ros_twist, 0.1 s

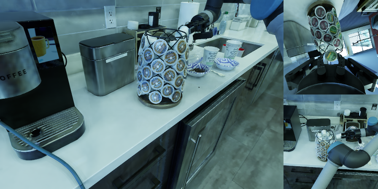R 636 72 256, -37 91 -16, -90 -32 28, 45. Camera 72 569 402, 74 -39 -54, -45 -89 2

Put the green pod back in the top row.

twist: {linear: {x: -0.011, y: 0.033, z: -0.006}, angular: {x: -0.02, y: -0.03, z: 0.00}}
gripper: {position: 0.005}
